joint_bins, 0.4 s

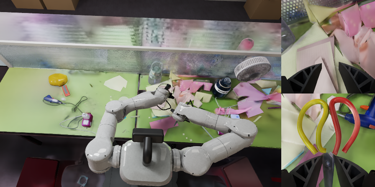R joints 10 -24 -31 -129 153 -13 -75, 344 -243 102, 28 -19 -94, -56 -83 0, 21. L joints 22 -90 -4 -64 -98 33 42, 563 -167 86, 57 -32 -75, -49 -87 -1, 40. Camera -131 25 1212, 51 2 -86, 5 -100 1

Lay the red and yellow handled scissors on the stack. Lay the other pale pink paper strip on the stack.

138 121 118 132 134 129 135 0 138 170 112 73 128 138 144 128
